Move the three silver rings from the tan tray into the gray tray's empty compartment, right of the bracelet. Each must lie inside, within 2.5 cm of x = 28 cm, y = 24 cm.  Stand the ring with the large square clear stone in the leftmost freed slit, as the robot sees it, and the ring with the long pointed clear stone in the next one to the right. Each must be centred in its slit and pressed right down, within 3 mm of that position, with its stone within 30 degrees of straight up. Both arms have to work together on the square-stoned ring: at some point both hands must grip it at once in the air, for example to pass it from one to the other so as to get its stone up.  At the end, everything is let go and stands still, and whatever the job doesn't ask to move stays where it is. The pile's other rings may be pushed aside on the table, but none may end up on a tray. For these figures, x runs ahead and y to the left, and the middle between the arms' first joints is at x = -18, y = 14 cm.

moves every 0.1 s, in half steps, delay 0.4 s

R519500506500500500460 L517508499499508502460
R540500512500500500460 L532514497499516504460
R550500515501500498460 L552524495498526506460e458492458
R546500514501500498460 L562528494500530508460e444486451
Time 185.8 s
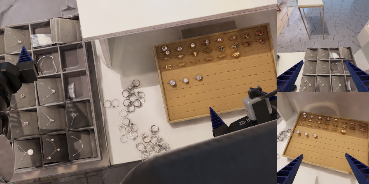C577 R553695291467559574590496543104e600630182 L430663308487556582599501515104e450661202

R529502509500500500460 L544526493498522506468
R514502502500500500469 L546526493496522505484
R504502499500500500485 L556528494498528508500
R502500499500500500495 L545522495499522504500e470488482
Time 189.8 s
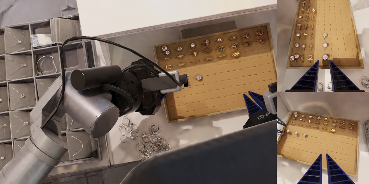C577 R562695293467558574590497543012e609626186 L520703302564570532519526405027e437651226

L508508502
L504504501e494490513
Le490490512
hold
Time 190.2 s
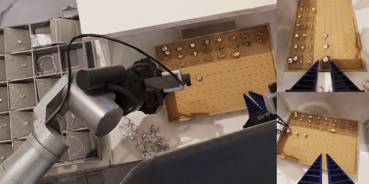C577 R562695293467558574590497543012e609626186 L520705302564570532519526405027e437650229

hold
hold
hold
L503502497501502498500
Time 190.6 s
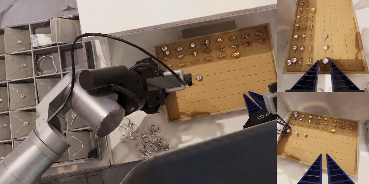C577 R562695293467558574590497543012e609626186 L521705303564570532518526405027e436649230

L506500495
L501502496
hold
hold
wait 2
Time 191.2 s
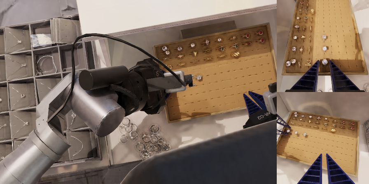C577 R562695293467558574590497543012e609626186 L522705302565570531518526405027e436649230

hold
L501500498500500500474
L500500500500500500474
L500500500500500500488
L500500500500500500490
L500500500500500500490
L500500500500500500490
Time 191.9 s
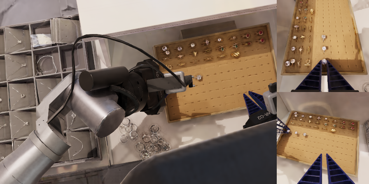C577 R562695293467558574590497543012e609626186 L522705302565570531518526405012e436649230

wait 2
L501490498
L502480494
L503464490
L504454489e482488505
L503468497e486490504
L502488501
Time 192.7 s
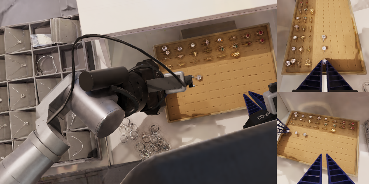C577 R562695293467558574590497543012e609626186 L522705302564570531518526405011e436649230

hold
hold
hold
L479490500497494497490
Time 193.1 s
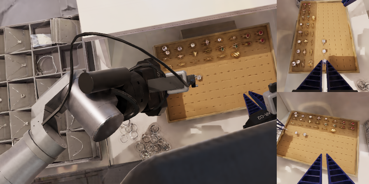C577 R562695293467558574590497543012e609626186 L522698300565570531518526405011e433647230

L458480500491488495490
L439474502485482493490
L437470502484480491490
L437472502487480494490
L437472502487480494490
L437470502486480491490
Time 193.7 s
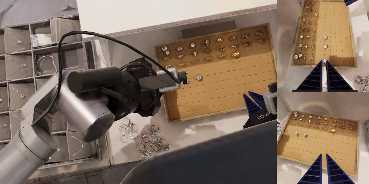C577 R562695293467558574590497543012e609626186 L517696300564570531524521405011e430646228

L436474503486482491490
L438478506484480491490
L432480511481476492490
L444486512487482494490
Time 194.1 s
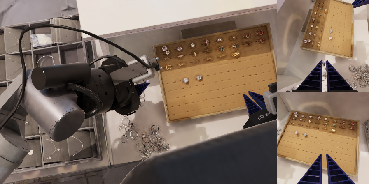C577 R562695293467558574590497543012e609626186 L502690300564570533540507408011e422643224

L444494518485480493490e494496494
L437498522480476490490e495498496
L456498520487482494490
L459508525487482494490
